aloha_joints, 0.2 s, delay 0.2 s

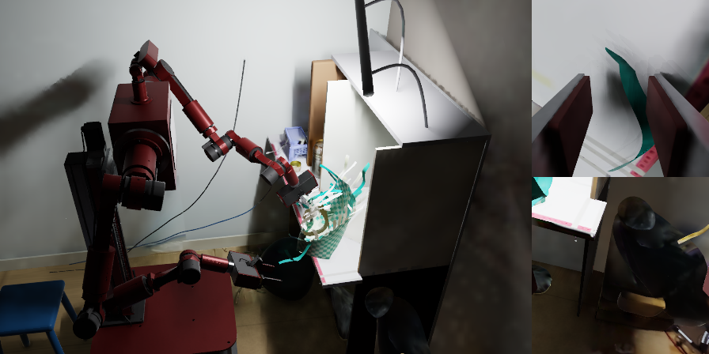R joints 74 -67 -81 -126 17 44 -8, 389 -418 114, 92 0 -39, 11 -96 27, 92. L joints -128 -118 150 -49 8 94 10, 595 59 32, 38 27 -89, -85 -27 -45, 31. Camera 208 -1553 1291, 11 82 -56, 99 -14 0
[-2.226, -2.059, 2.615, -0.861, 0.132, 1.649, 0.174, 0.34, 1.292, -1.165, -1.412, -2.199, 0.299, 0.763, -0.132, 1.00]

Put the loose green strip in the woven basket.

[-2.211, -2.087, 2.588, -0.811, 0.186, 1.626, 0.190, 0.23, 1.294, -1.171, -1.414, -2.203, 0.295, 0.768, -0.133, 1.00]
